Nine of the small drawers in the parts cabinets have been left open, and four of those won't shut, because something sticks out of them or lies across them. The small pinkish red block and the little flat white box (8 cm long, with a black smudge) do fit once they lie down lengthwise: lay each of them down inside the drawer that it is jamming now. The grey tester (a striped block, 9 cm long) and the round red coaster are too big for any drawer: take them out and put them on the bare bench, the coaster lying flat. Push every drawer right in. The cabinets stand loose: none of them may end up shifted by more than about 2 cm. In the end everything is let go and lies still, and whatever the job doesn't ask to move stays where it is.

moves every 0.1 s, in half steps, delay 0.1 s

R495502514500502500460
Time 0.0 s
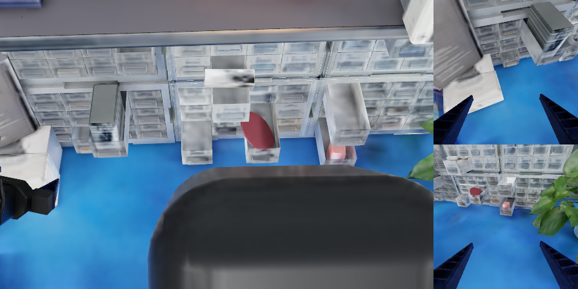C556 R581692322472529591596502529096e600630204 L421694363519561577597498477103e414678253

R492504525500502500460
R477508556502504500460
R468514581500506500460
R456512604502508500460
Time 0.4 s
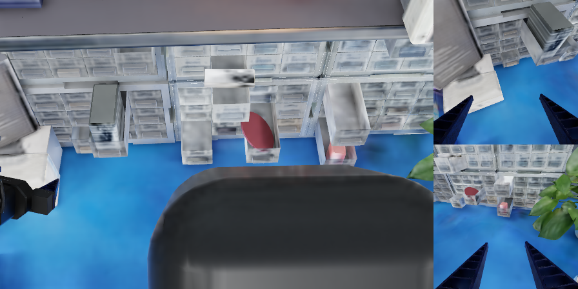C556 R577695335477530592597501524034e603642213 L421694363519561577597498477103e414678253

R453514616502510500460
R450512622502508502474
R453516620502508500491
R453518620502510500500
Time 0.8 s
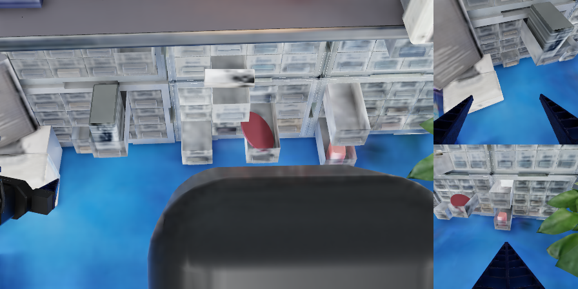C556 R568699359484530594599501517000e602664232 L421694363519561577597498477103e414678253

R451518620502510500500
R459516615500508500500
R468514607500506500500
R481506595
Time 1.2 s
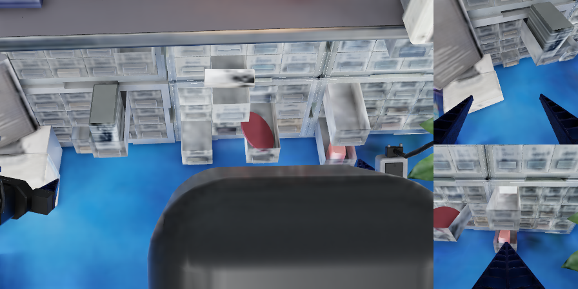C556 R562702380489529595599501511000e596676252 L421694363519561577597498477103e414678253

R490504583
R497502578
R497502578
R495500578
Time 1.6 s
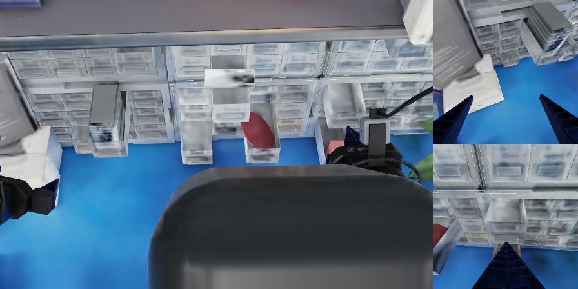C556 R560702399489529595599500511000e592678271 L421694363519561577597498477103e414678253

R495500578
R495500558
R496500540
R496502520
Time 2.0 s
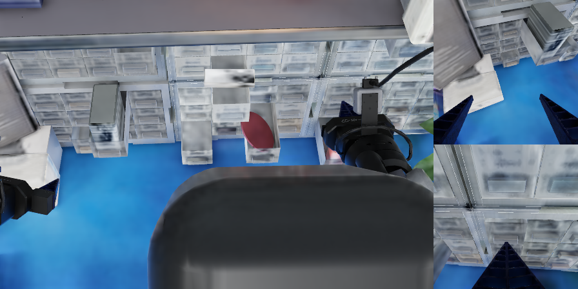C556 R560702410489529595599500511000e590676280 L421694363519561577597498477103e414678253

R497502506
hold
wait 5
R497502486498500500500
R499504470496500500500
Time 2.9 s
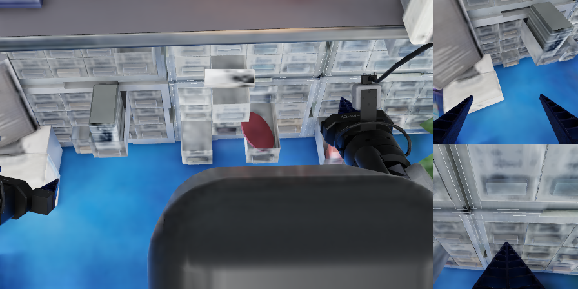C556 R560702408489530595599500511000e592675280 L421694363519561577597498477103e414678253

R500512456482500498540
R501518450470500497540
R497518447456498494534
R495524443444496493514
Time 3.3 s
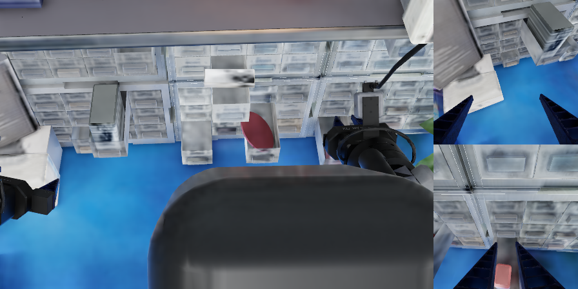C556 R560708398491551585599501510040e596672282 L421694363519561577597498477103e414678253

R497516449446496493500
R498518454448498493500
R499514468464500495500
R502508482480500496500
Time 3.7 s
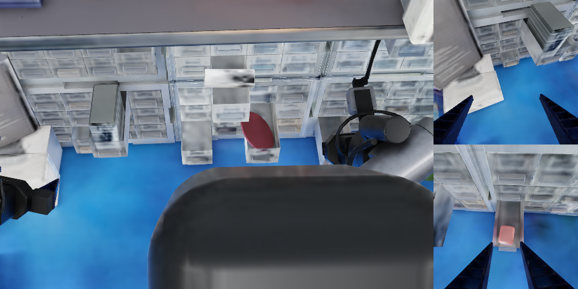C556 R559711389492578562599501511043e599664292 L421694363519561577597498477103e414678253

R503508490490500497500
hold
hold
hold
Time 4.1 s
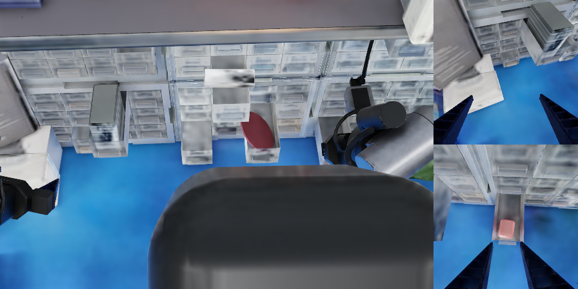C556 R560712387493581559599501511043e598663295 L421694363519561577597498477103e414678253

hold
R499506508
R499512516
R495524530500504502500
R496534542
R495532528
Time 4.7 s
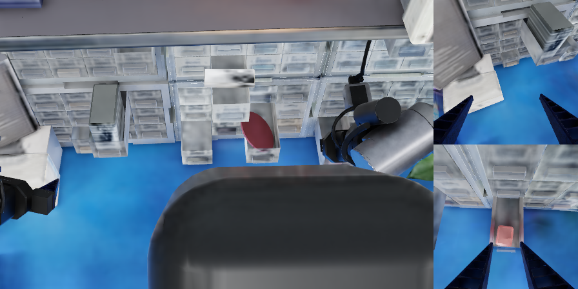C556 R560717394494581559600501509043e595664297 L421694363519561577597498477103e414678253

R499524512
R496516504498500500470
R496508504500502500470
R496502502500500500482
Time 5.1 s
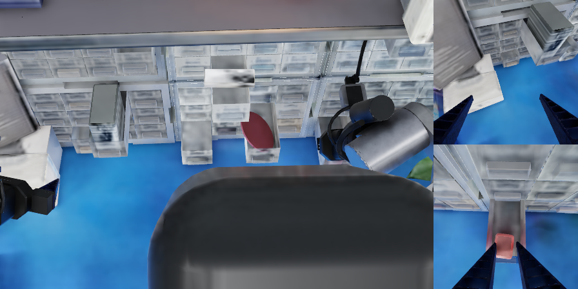C556 R560720395495581559600500508025e593664298 L421694363519561577597498477103e414678253

R496502500500500502489
R496502500500500502489
R496502500500500502489
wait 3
R498494500504500500490
R498488502510500499490
R499488508524498498490
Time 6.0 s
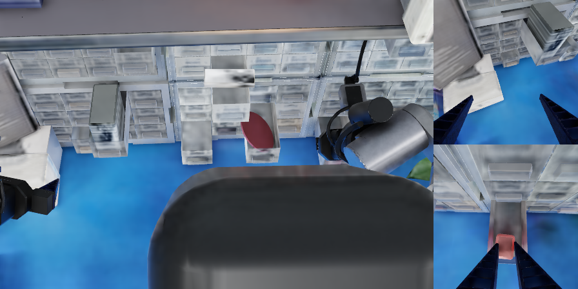C556 R559719395494579561600501508025e593666296 L421694363519561577597498477103e414678253

R501492512534496497490
R503500506541496496490
R499498508546496498490
R498504504544496498490
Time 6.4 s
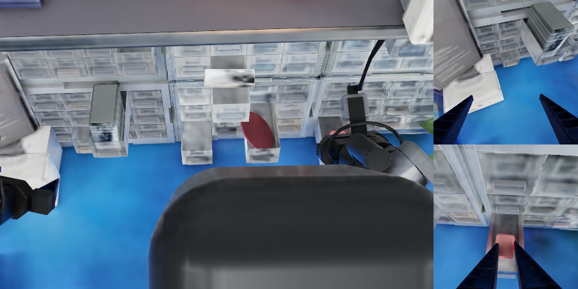C556 R560717398494556582599496510025e593672285 L421694363519561577597498477103e414678253

R500506504542498498490
R504508504540498500490
R506512505536498499490
R510512503524500498490
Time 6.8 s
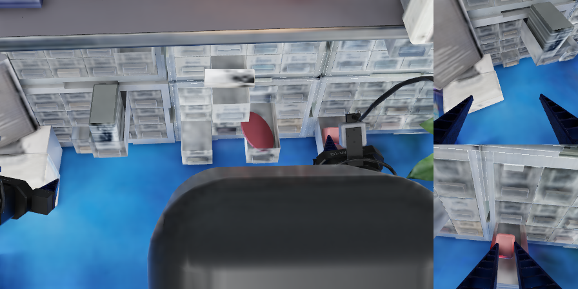C556 R558717400491528596599491511025e585681272 L421694363519561577597498477103e414678253

R508510501514502499490
R508500503508502499519
R506500501502502500519
R506498501500500500513
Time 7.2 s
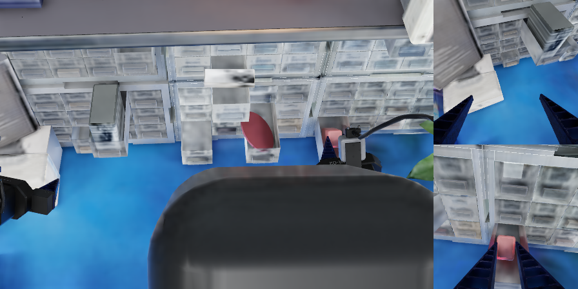C556 R559719400492522597599491510041e577684268 L421694363519561577597498477103e414678253

hold
R504498500
R502498502
hold
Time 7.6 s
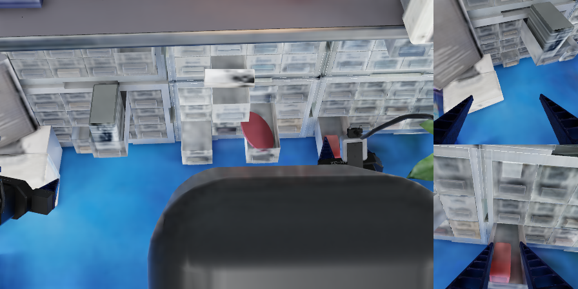C556 R559719400492522597599491510042e578684268 L421694363519561577597498477103e414678253

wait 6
R501494488
R502490476
R505486448496502502500
R505484426490502503500
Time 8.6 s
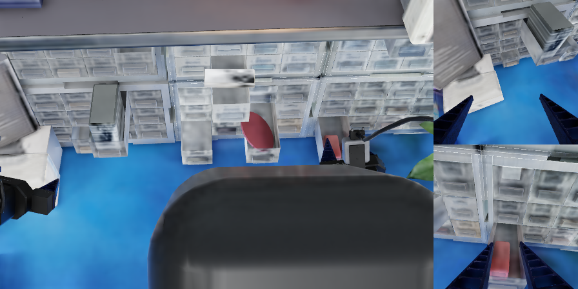C556 R560717395493523597599492509042e581683264 L421694363519561577597498477103e414678253

R501502426482502504460
R498518434475502506460
R496540455473502508472
R498556476475502506492
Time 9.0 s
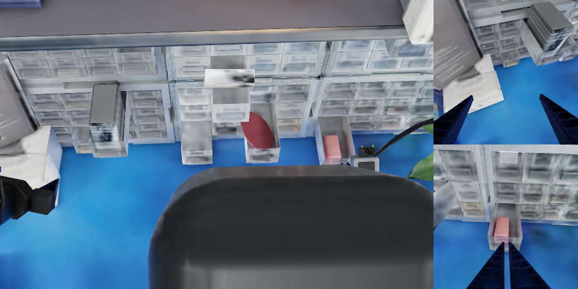C556 R561723381493541591600499508000e589680259 L421694363519561577597498477103e414678253

R497546506484500504500
R500534524490500503500
R499514550
R498506566
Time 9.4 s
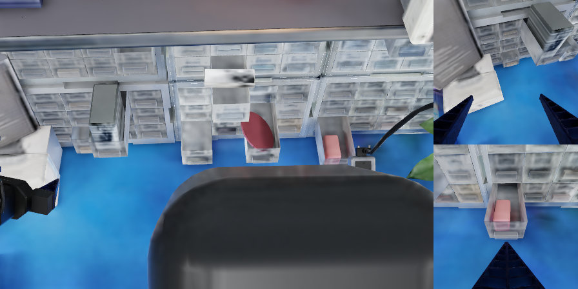C556 R561729386493547588600501508000e590679266 L421694363519561577597498477103e414678253

R497498576
R495498576
R495498576
R495500574
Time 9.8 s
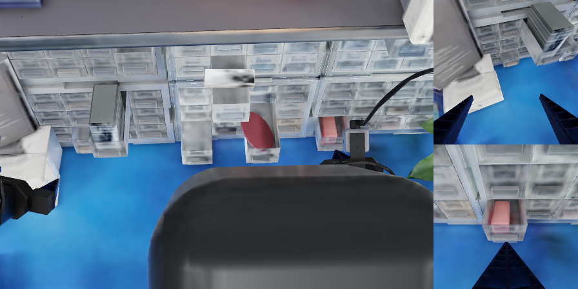C556 R560729401493547588600501508000e588678279 L421694363519561577597498477103e414678253

R495500556
R496500538
R497502516
R496500504
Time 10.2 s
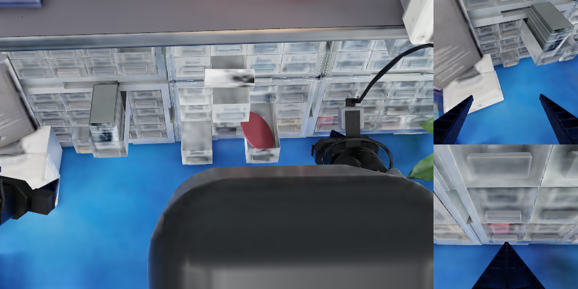C556 R560728410493547588600501508000e585676288 L421694363519561577597498477103e414678253

R496500500
R496502500
R496500502
R496500500
R496500500
R496500502
R497498488
R498496474500500498500
R505480466503498488500
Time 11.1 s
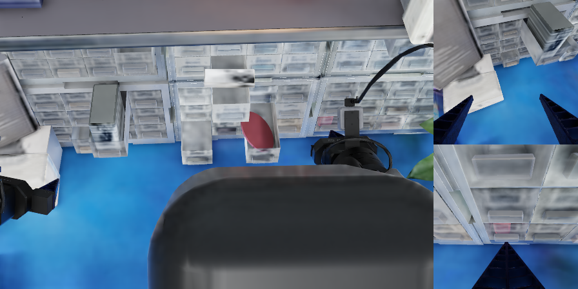C556 R560728406493547588600499508000e586676285 L421694363519561577597498477103e414678253

R511460469508498479500
R516430475515496465500
R520412478518494456500
R520398480521492450500
